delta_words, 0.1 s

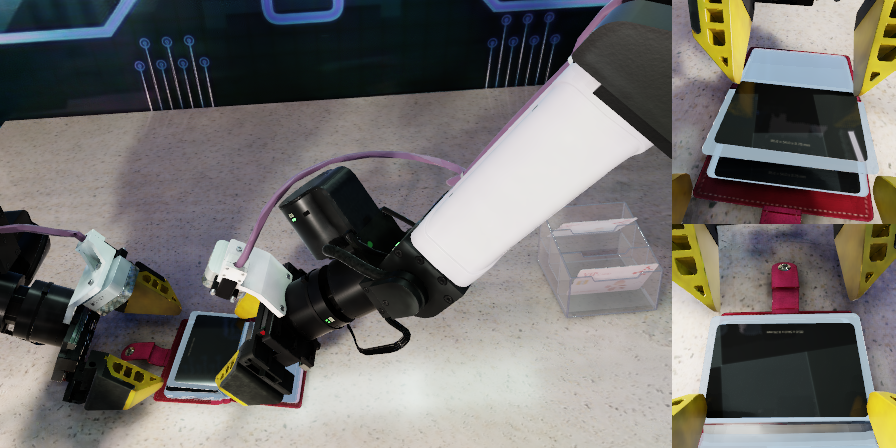R -117 463 348, -80 60 5, 7 1 100, 84. L -198 468 355, 88 48 2, 4 -2 -100, 95. Camera 495, -2 66 75, 100 4 0

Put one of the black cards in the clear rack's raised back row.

R right 0 tipaway 0 close 4 L right 1 up 2 tipaway 1 tipright 1 open 1
